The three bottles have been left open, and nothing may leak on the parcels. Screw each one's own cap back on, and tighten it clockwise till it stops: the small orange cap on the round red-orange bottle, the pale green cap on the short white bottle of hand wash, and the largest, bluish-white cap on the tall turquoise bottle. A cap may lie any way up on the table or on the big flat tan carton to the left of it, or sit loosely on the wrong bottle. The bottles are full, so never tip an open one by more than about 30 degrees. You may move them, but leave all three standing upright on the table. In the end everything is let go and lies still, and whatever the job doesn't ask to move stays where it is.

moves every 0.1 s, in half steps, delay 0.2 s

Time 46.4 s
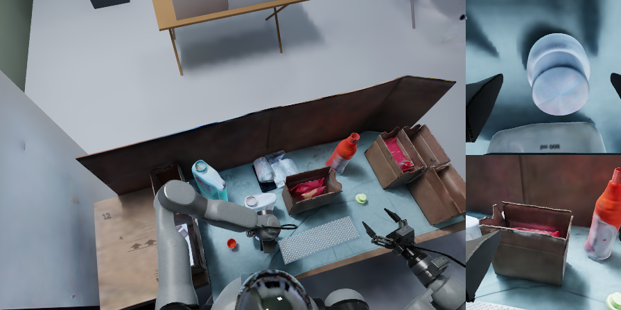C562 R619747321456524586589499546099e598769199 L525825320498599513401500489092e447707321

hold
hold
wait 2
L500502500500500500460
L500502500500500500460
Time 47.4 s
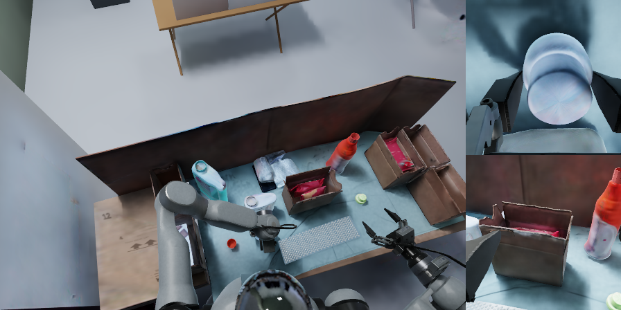C562 R619747321456524586589499546099e598769199 L525827320498599513401500488058e448708321

L500468500500500500460
L500436500
L487396509
L471376509500502500490
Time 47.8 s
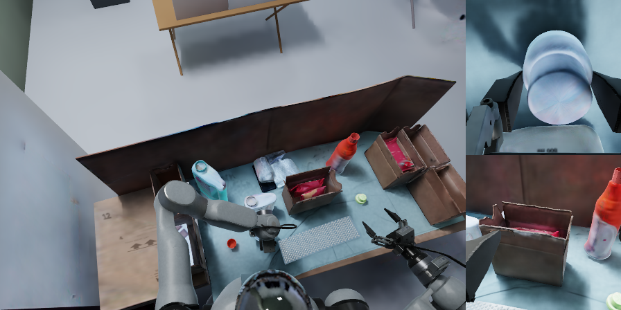C562 R619747321456524586589499546099e598769199 L525823320498599513401499488058e446706321

L454370517498504499490
L444376516498508499490e418422464
L432380524498504499490
L430382523498500499490
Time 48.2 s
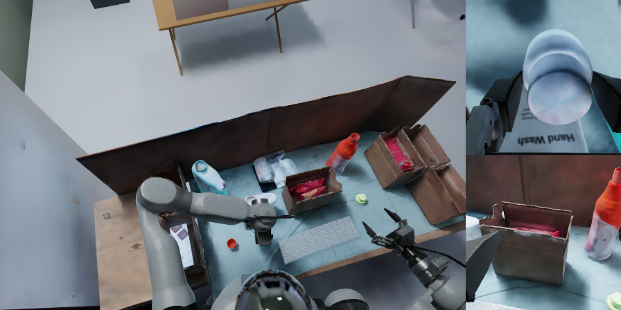C562 R619747321456524586589499546099e598769199 L517799322498599511401499490058e435691317

L419394533500490500490e422418436
L412402537501484498490e426418427
L399418548502474499490
L391430552502466499490
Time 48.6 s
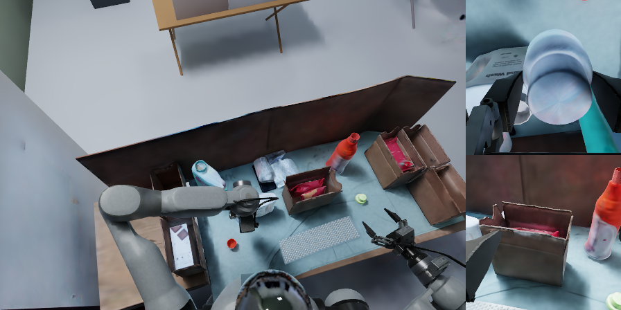C562 R619747321456524586589499546099e598769199 L501777327498600509401499487058e418677306

L388444558501458496490
L388448566503454497490e450462429
L390452573502450499490e474454442
L392448581504450501490
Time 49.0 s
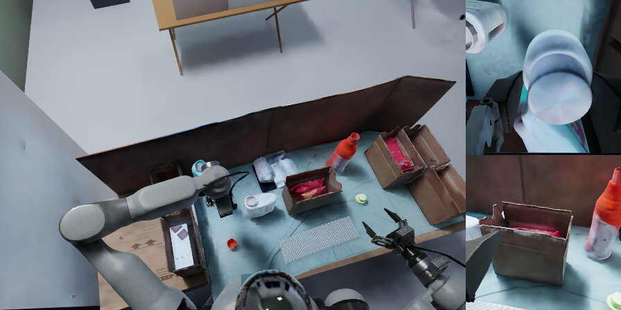C562 R619747321456524586589499546099e598769199 L479764338497600509407501462058e403670292

L400452590503452503490
L414454593503454503490e523464500
L435460582501462502490e535454507
L444464572503468505490
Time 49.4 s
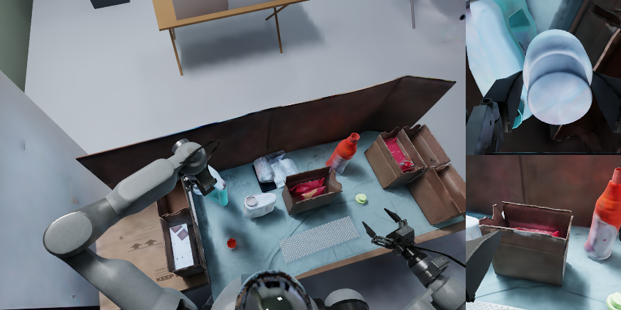C562 R619747321456524586589499546099e598769199 L459755353493599509425500434058e401664285

L469480539501482502490
L490492514500494500490
Le506492500
hold
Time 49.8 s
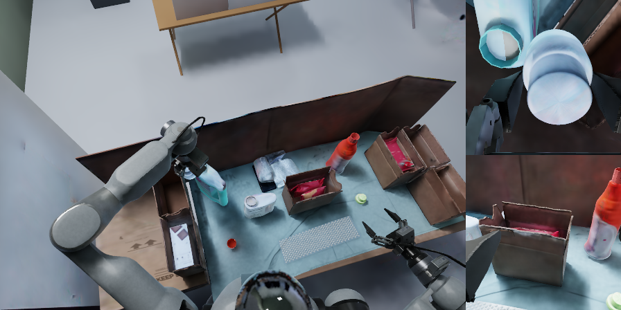C562 R619747321456524586589499546099e598769199 L451749365489599508438500421058e405659286

hold
hold
hold
hold
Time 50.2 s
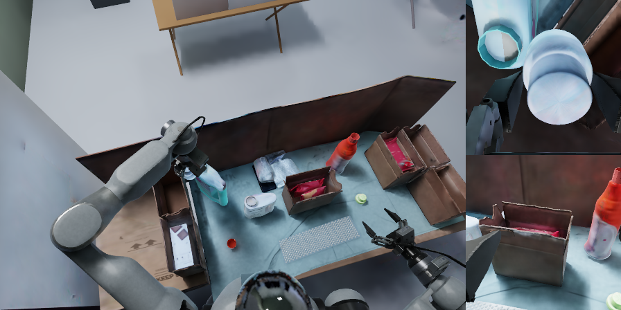C562 R619747321456524586589499546099e598769199 L451749364489599508438499421058e407658288

hold
L523502531
L548504560
L550522563e571490554
L534536552e561492543
L509534527499492502490
L502524509500486500490
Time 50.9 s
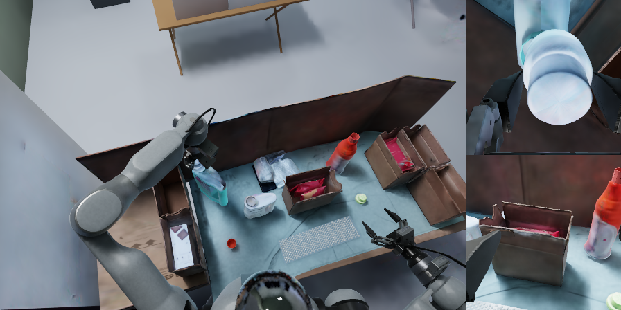C562 R619747321456524586589499546099e598769199 L459752374490599508438500422058e416657295

L498518501500482500490
L499520498500484500490e519488505
L501524498500484500490e521488506
L496522501501484502490
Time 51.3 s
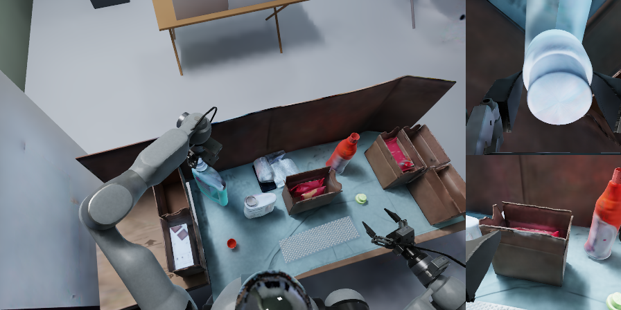C562 R619747321456524586589499546099e598769199 L460757376489599507446500416058e420658298

L500526500499484502490
L501528498498484499490
L501524498498486499490
L501520498500484500490e515496506
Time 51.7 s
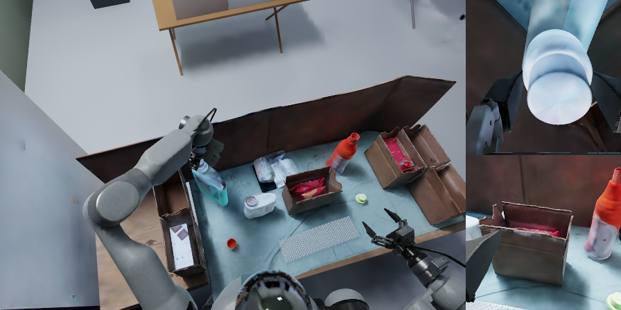C562 R619747321456524586589499546099e598769199 L460761377488599506456500410058e423657300

L501514498500484500490e517492505
L499516496499486502490
L499516498498492499490
L499514498
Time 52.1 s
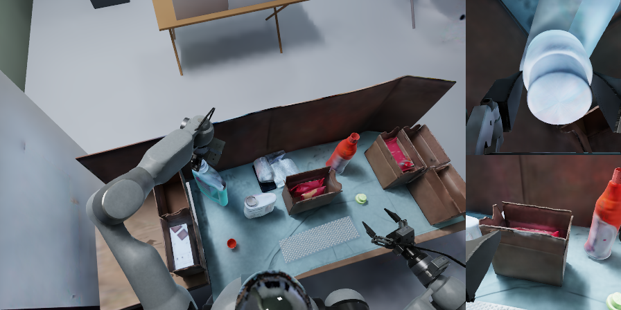C562 R619747321456524586589499546099e598769199 L460763377487599505466500406058e425656301

L499516496
L499516496
L499516496
L499516496
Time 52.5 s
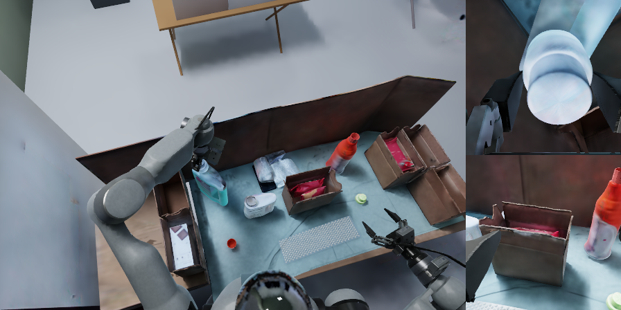C562 R619747321456524586589499546099e598769199 L460763377488599504468500405058e426656301

L499516496
L499514496
L499514496
L499516496
L499516496
L499516496
L499514496
L499514496499526502490
L499512496499552502490
L499512496498570499490
L498512493498578499490
L499512496498574499490
L501514496498568501490
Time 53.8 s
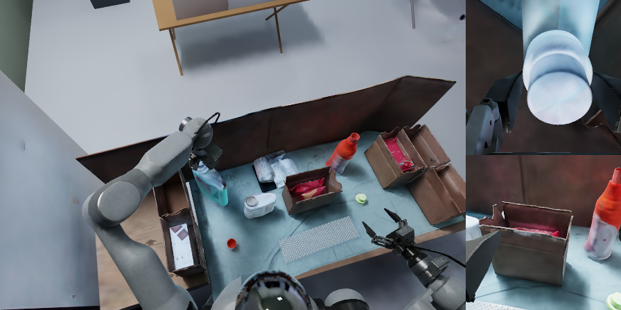C562 R619747321456524586589499546099e598769199 L460763377490599509433500426058e423656299

L499512496498536499490
L499506496500508500490
L501504498
L501504498
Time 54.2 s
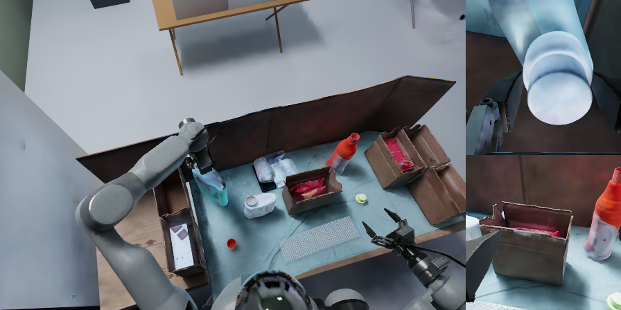C562 R619747321456524586589499546099e598769199 L460764377493599512411500455058e420657297

L499504498
L499504498
L501504498
L501504498
L499504498
L499504498
L501504498
L501504498
L499504498
L501506498498516499490
L502508501498534499490
L502508501501540498490
L501508498500542500490
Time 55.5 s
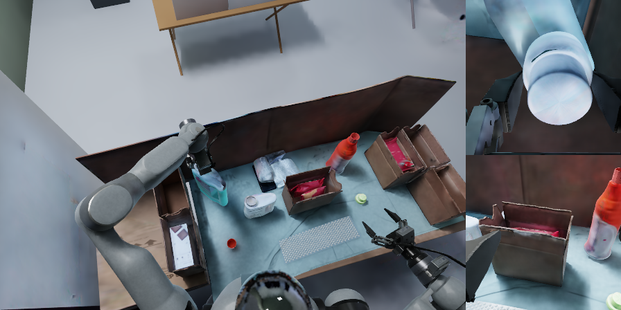C562 R619747321456524586589499546099e598769199 L461764377494599513407499463058e419657297

L497508495498524499490
L499508496e489514501
L499508496e491512502
L499508498
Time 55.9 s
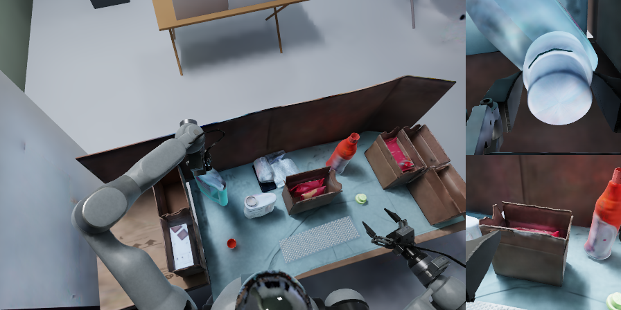C562 R619747321456524586589499546099e598769199 L461764378497599514401500485058e416659296

L499508498
L499508498
L499508496
L499508496
L499508496
L499508496
L499508496
L499508496
L499508496
L499504498
L498500499
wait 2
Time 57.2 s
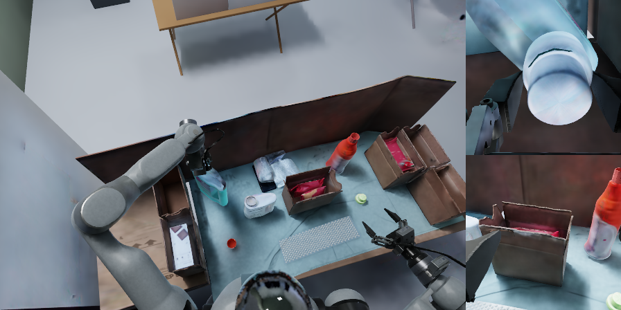C562 R619747321456524586589499546099e598769199 L461764378498599514401500485058e415660296

hold
hold
L500500500500500500540
L500500500500500500540
L500500500500500500536
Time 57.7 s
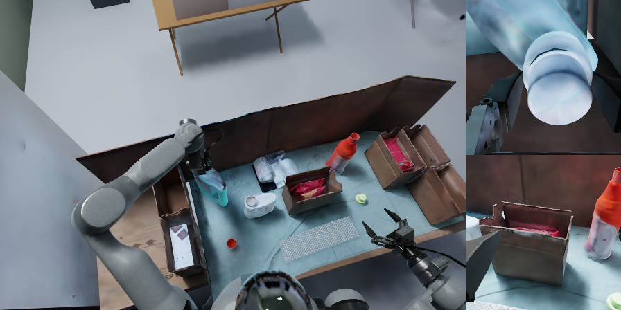C562 R619747321456524586589499546099e598769199 L461764378498599513401500485059e415660296

L500500500500500500517
hold
hold
hold
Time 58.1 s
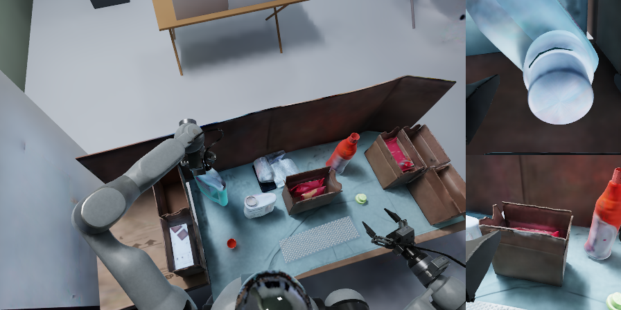C562 R619747321456524586589499546099e598769199 L461765378498599513401500484097e415659296

hold
L500498500
hold
L500498500509472504500
L500498500519442507500
L502500492522426512500
L499502489523418516500e542486519
L503500490520424518500e556494531
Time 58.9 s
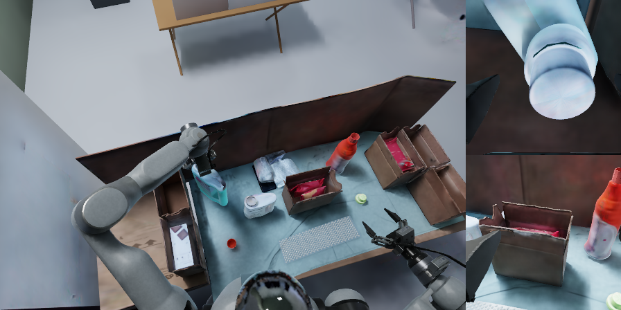C562 R619747321456524586589499546099e598769199 L460764379489597521410499456097e418657296

L504502493514432516500
L502500499508464510500
L501498504503492503500
hold
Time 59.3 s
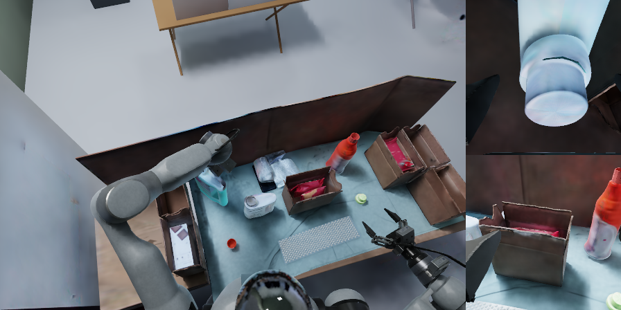C562 R619747321456524586589499546099e598769199 L460764377467592521444499417097e428655301

hold
hold
L498500499500500500460
L500502500500500500460
L500502500500500500460
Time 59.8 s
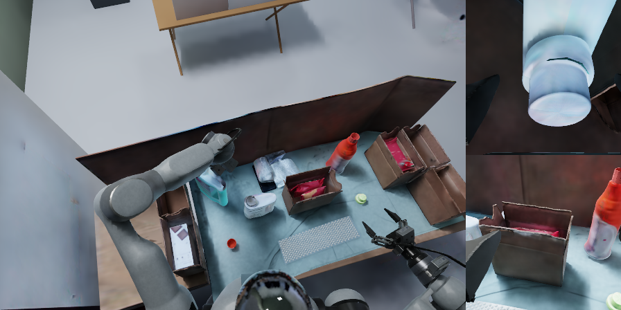C562 R619747321456524586589499546099e598769199 L460764377465591521445499416092e430655302

L500502500500500500460
L500502500500500500460
L500502500500500500460
L502502501500524500460
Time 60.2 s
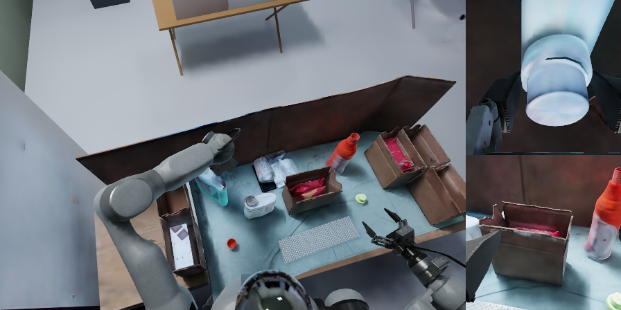C562 R619747321456524586589499546099e598769199 L460764377465591521445499416059e429655302

L502504501500550500490
L499506496498558499490
L500506494498560499490
L500506494498554499490
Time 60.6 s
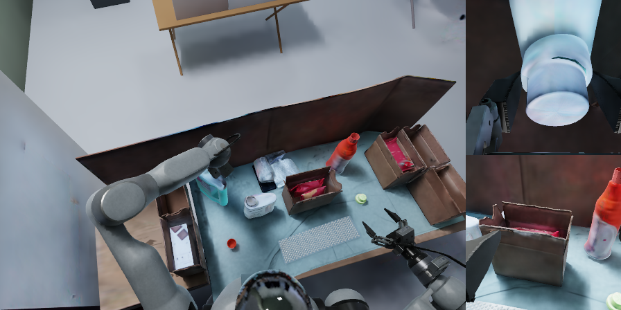C562 R619747321456524586589499546099e598769199 L460764378472591529427499431059e425654299

L498506493498550499490
L499506496500548500490
L500506494500546500490
L500506494498548501490
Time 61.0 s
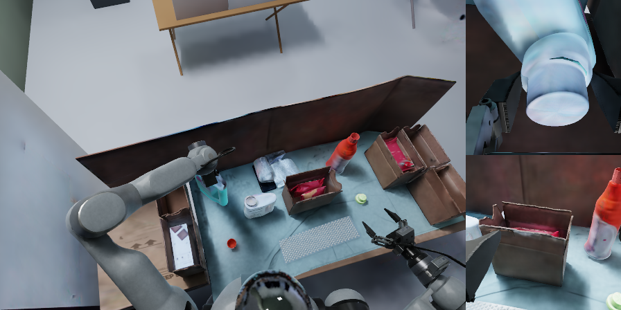C562 R619747321456524586589499546099e598769199 L461764379486591538406499466059e416654292

L502506494498548499490
L502506494498548499490e459522477
L500506494498548499490
L502504494498548499490
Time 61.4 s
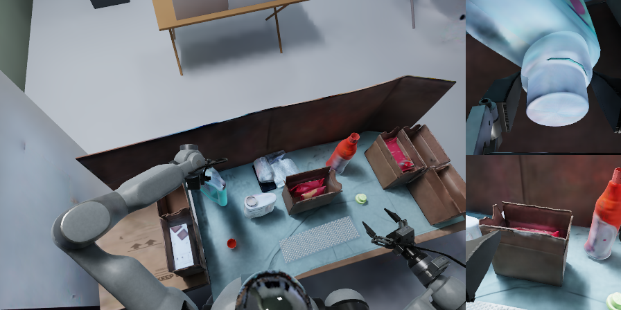C562 R619747321456524586589499546099e598769199 L461764379500591541400499502059e408656286

L503504495498546499490
L503504495498546499490e492502492
L503504495498548499490e503492497
L498504493498544501490
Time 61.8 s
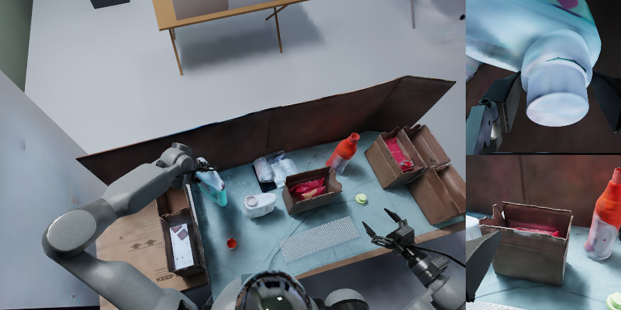C562 R619747321456524586589499546099e598769199 L462764379514591539407499537059e401661282

L498504493496538501490
L494504498498520501490e521476506
L493502502e531462506
L491502502
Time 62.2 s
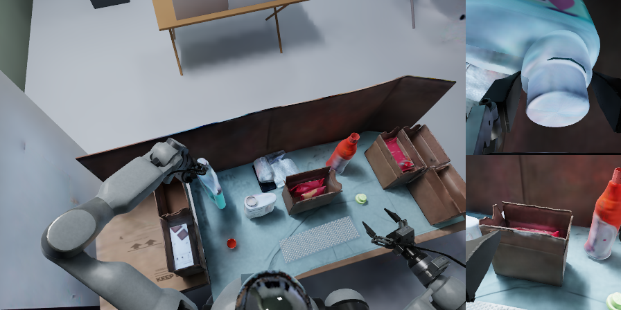C562 R619747321456524586589499546099e598769199 L463764378526591532423499563059e401660282

L492502500
L492502500
L492502500
L494502500
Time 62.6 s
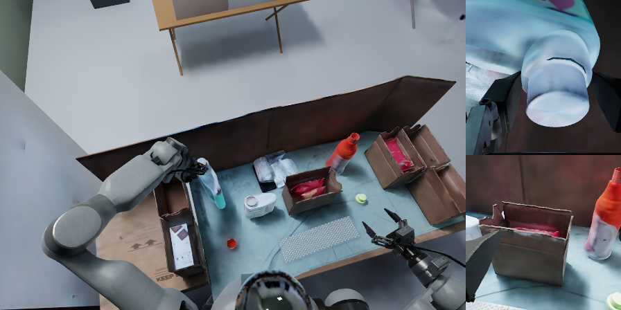C562 R619747321456524586589499546099e598769199 L463764378526591532423499564059e405655283

L494502500
L494502500
L496502501
L496502501
L496502501
L496502501
L496502501
L496502501
L496502501
L496502501
L496504501
L496504499
L498504499500512500490e527474507
L500504500500526500490e538468512
L498504499499536502490
L499504498499540502490
L502504501499542502490
L502504501499542502490e526502527
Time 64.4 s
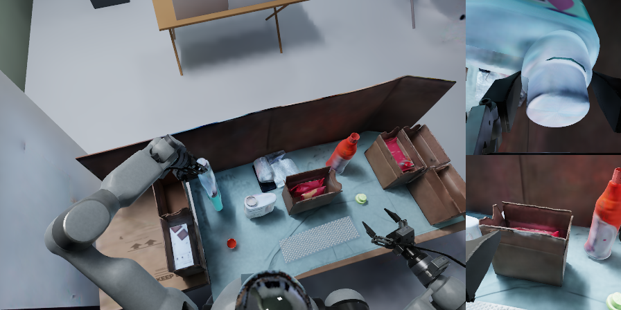C562 R619747321456524586589499546099e598769199 L464764377532591526438499579059e410652285

L499504502500538500490
L497506503500534500490
L497504505499518502490
L497502505
